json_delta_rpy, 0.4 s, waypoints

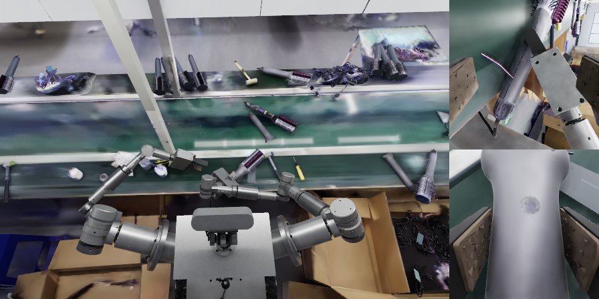R 363 -82 31, 55 -55 -64, -75 -66 -7, 45. L 391 105 110, -11 -88 -46, -5 -46 89, 73. Camera -130 -6 1287, 46 -1 -89, -3 -100 -1

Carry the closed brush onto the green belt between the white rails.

{"right": {"position": {"x": 1.8, "y": 0.3, "z": 13.1}, "rotation": {"roll": 0.0, "pitch": 0.1, "yaw": 0.2}, "grip": 0.00}, "left": {"position": {"x": 0.1, "y": 0.1, "z": 0.2}, "rotation": {"roll": -0.1, "pitch": 0.1, "yaw": 0.0}}}
